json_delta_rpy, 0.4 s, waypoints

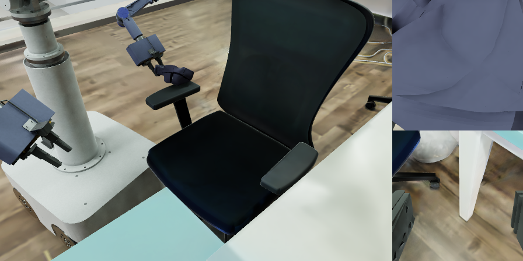R 374 -299 875, 63 34 -70, 48 -88 1, 41. L 72 345 700, 71 -4 -71, -7 -100 -1, 42. Camera 906 -510 1353, -46 62 -64, 80 60 0

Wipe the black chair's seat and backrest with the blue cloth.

{"right": {"position": {"x": 0.1, "y": -0.1, "z": -0.1}, "grip": 0.50}, "left": {"position": {"x": 0.5, "y": -0.7, "z": -6.3}, "rotation": {"roll": -0.1, "pitch": 0.0, "yaw": -0.1}, "grip": 0.36}}
